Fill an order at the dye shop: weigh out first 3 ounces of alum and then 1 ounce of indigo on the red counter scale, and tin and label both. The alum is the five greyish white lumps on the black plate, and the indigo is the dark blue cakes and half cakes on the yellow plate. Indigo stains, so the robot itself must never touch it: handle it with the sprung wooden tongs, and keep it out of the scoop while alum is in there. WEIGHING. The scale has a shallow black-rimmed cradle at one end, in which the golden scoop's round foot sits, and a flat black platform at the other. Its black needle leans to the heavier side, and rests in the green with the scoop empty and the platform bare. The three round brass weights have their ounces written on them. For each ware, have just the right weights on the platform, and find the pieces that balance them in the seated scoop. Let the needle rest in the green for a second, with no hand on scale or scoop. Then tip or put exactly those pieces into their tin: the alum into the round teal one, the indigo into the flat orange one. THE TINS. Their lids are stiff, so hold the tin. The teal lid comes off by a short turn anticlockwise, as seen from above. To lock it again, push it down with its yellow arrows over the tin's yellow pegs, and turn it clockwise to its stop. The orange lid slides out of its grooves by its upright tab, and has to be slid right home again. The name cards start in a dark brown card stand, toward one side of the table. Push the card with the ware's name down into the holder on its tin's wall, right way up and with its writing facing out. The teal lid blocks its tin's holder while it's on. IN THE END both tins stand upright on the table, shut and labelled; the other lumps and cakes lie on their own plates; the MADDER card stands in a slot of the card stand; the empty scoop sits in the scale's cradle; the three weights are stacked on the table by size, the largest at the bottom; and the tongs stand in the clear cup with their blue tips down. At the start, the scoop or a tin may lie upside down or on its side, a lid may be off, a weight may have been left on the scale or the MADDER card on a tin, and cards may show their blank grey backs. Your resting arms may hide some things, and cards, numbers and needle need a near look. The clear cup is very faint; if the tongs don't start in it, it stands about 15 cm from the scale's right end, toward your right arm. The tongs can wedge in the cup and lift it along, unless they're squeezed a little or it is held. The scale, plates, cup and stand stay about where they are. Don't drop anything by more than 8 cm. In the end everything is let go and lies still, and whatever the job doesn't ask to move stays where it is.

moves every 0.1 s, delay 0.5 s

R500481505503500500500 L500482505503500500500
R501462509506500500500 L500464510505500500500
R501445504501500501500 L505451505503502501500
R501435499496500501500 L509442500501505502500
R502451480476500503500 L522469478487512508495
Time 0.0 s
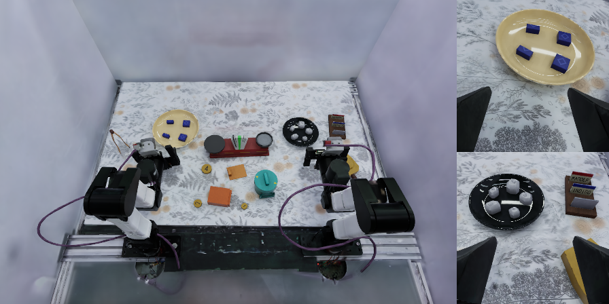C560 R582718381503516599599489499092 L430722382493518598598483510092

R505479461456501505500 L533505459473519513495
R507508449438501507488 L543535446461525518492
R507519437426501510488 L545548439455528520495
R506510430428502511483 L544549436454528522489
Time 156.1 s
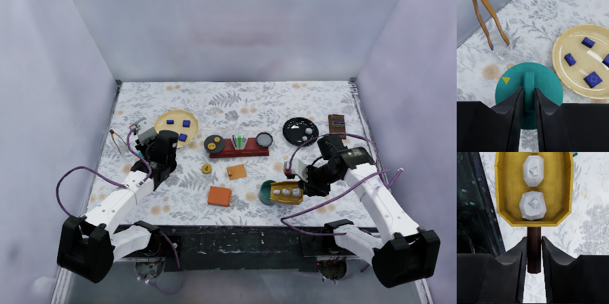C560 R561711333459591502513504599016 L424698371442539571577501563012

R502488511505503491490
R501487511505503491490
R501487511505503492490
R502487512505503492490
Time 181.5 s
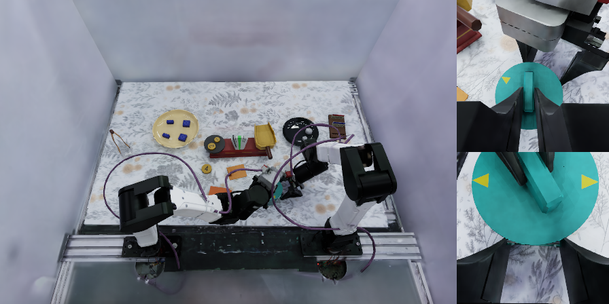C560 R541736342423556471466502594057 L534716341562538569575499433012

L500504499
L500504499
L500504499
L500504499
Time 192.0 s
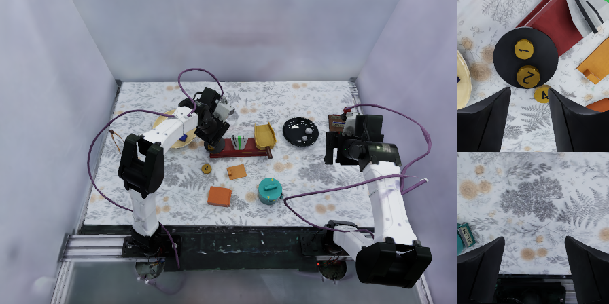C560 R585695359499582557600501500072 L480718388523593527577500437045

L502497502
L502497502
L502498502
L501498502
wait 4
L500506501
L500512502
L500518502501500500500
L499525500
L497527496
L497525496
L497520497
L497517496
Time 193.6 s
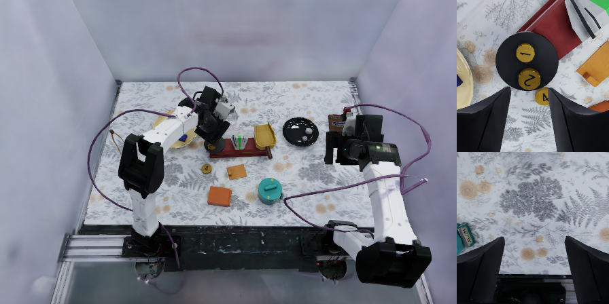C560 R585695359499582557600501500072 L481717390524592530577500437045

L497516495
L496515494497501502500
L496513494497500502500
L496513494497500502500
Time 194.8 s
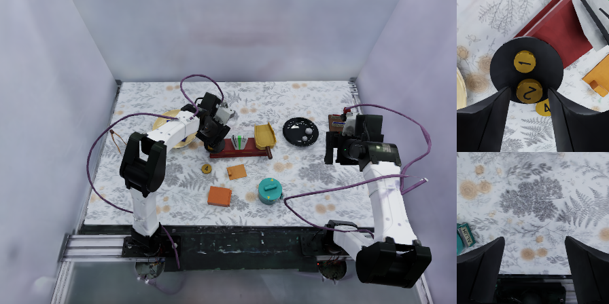C560 R585695359499582557600501500072 L480726389523593528577500436045

L500499499500500500470
L500499499500500500470
L500499499500500500470
hold
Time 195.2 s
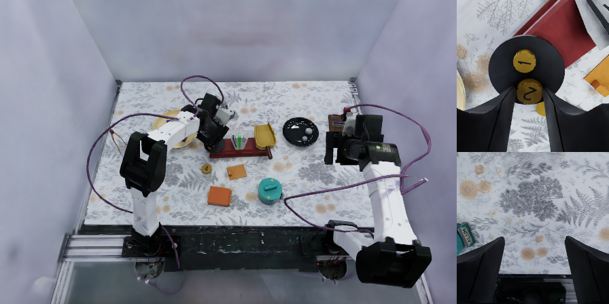C560 R585695358499582557600501500072 L480726389523593528577500436031

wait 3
L502483504503500498490
L504466508505500497490
L499471491503512499490
L494477474502525500490
L492486460502539499490
L490496450501549499490
L494504455501549498490
L497509462502547497490
L501511475501535497490
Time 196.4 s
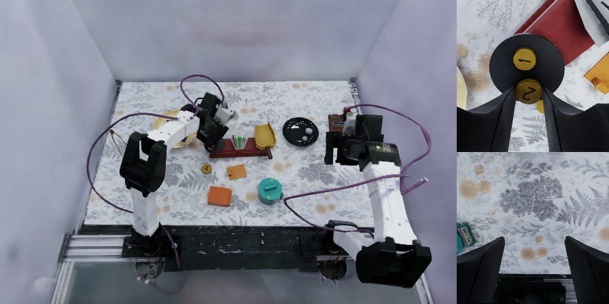C560 R585695358499582557600501500072 L479724388524593527573501431031

L504510486501524496490
L508501498502514495490
L509496502502508495490
L509494503502504495490
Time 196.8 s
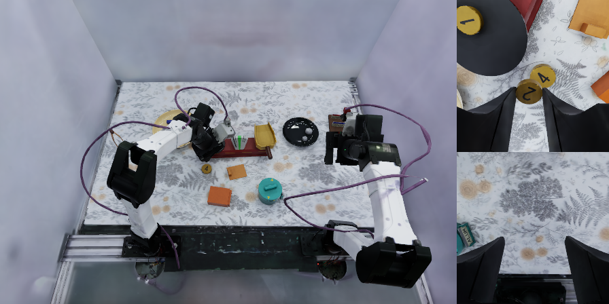C560 R585695358499582557600501500072 L475727372531594513538500408031

L508494502501503495490
L508494501500502496490
L507494500500501496490
L506494501500501496490
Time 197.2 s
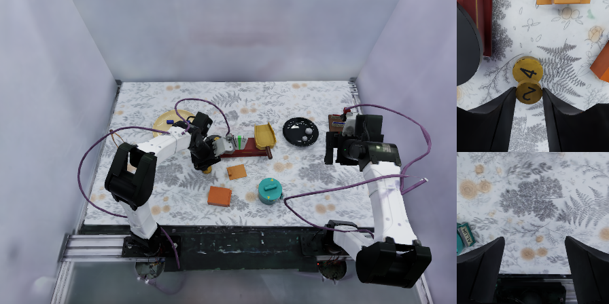C560 R585695358499582557600501500072 L474731368532594507520500402031

L505494501
L504495502
L502495503
L501495503
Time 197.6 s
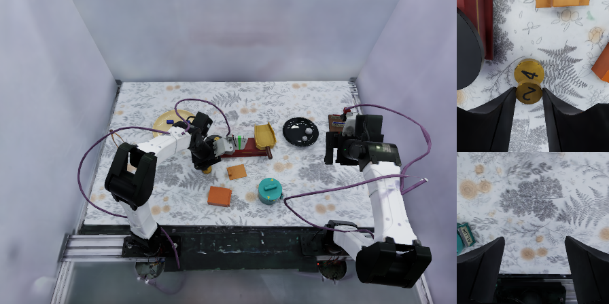C560 R585695358499582557600501500072 L474731368534594507519500402031

L501495503
L501496503
L500496503
L500497502
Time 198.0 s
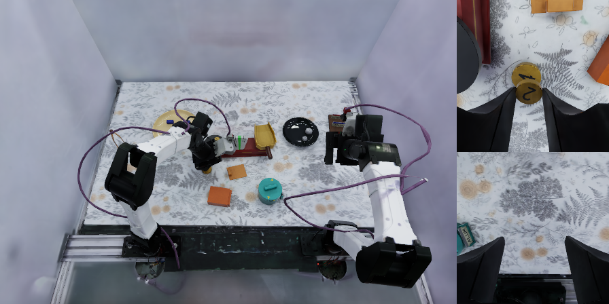C560 R585695358499582557600501500072 L476731368536593505518499402031

L500498502
hold
hold
hold
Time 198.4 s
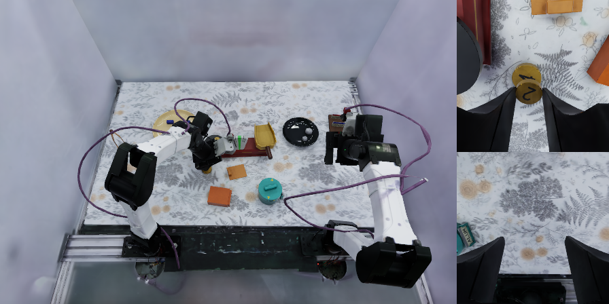C560 R585695358499582557600501500072 L476730368537593506518499402031

hold
L499506500
L499511501500499500490
L499517501
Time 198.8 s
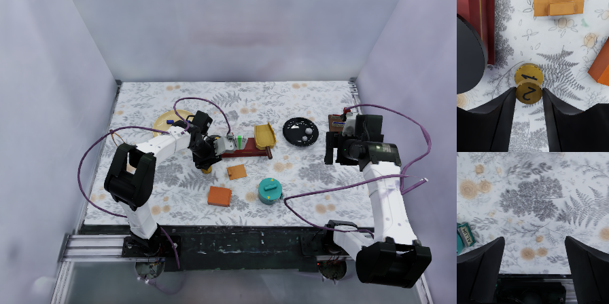C560 R585695358499582557600501500072 L476729369537593507518500402031

L498522501500499499490
L497525497
L496527495
L498523494497499501490
L499520494497500501490
L498519493496500502490
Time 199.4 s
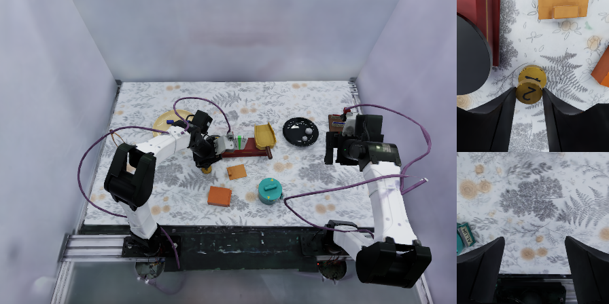C560 R585695358499582557600501500072 L477729370538592510518503402031

L497519492495500502490
L497519491495500502490
L497519491495500502490
L497517491495500502490
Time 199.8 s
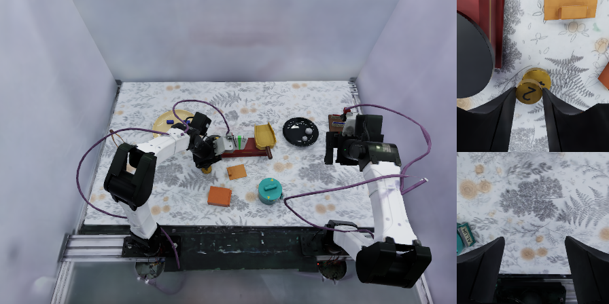C560 R585695358499582557600501500072 L476731371539591512519504402031

L498512493496500501490
L500504497498500500514
L501500499500500500512
L502499500500500500511
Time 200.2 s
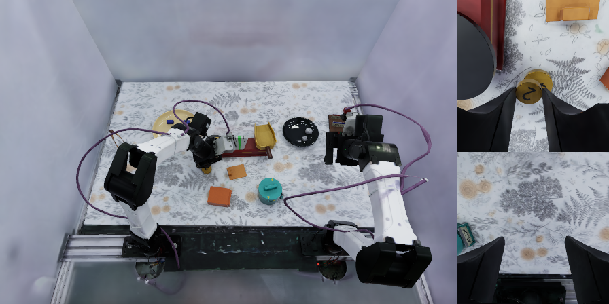C560 R585695358499582557600501500072 L476733371539592511519503402031

hold
hold
hold
hold
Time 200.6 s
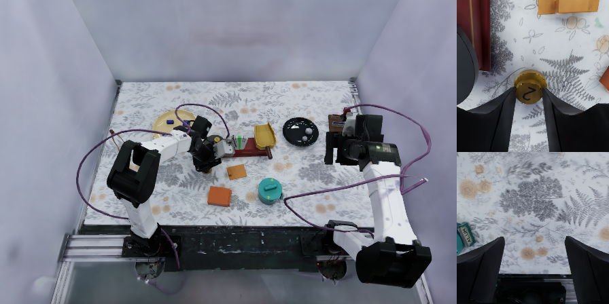C560 R585695358499582557600501500072 L475736369537592508519500402041

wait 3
L502484506503499499500
L505470512505499497500
L507460506505501498500
L508452498505503498500
L509464465501510501510
L510478437498516503510
L512488423497521505525
L510496419497522506518
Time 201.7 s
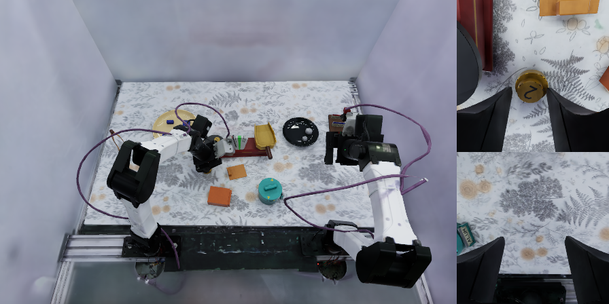C560 R585695358499582557600501500072 L476734371538592509519502402042

L507501435498519506527
L504505449500516505515
L498512470501509504511
L494516485501504504500
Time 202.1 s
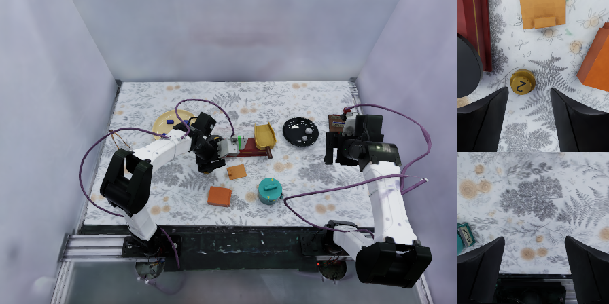C560 R585695358499582557600501500072 L482725358539592505506502400056

L493511498502501503500
L497504504504500501500
L498502505504500501500
L497502504504500501500
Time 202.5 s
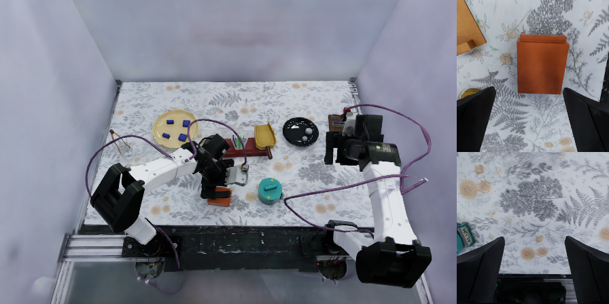C560 R585695358499582557600501500072 L487727339535593493486498401082

L496502504503500502500
L495503504503500502500
L496502503503500502500
L497501502
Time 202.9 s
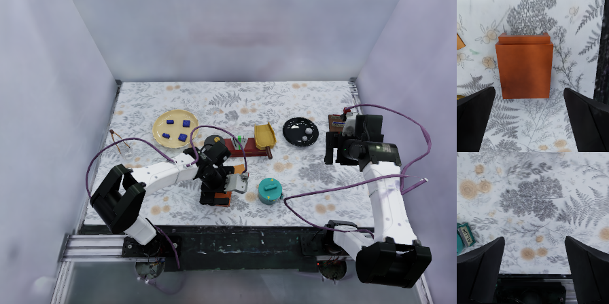C560 R585695358499582557600501500072 L486729337535593492485497401083

hold
hold
hold
hold
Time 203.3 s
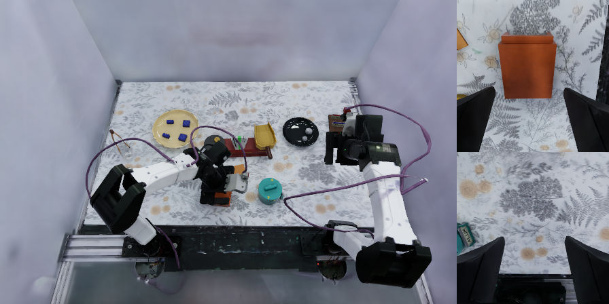C560 R585695358499582557600501500072 L485729338534594494486498401083

hold
hold
hold
hold
